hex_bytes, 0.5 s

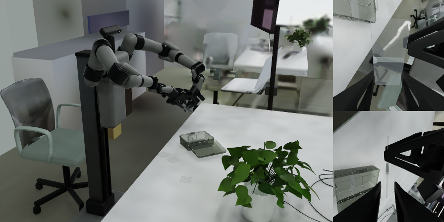R 97 632 1823, 62 73 29, 57 -67 48, 23. L 96 662 1879, -57 66 -48, -63 -73 -25, 47. Camera 829, 0 34 94, 100 0 0

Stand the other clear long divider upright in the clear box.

8027F98B7800800800BA78008008008008008008F8
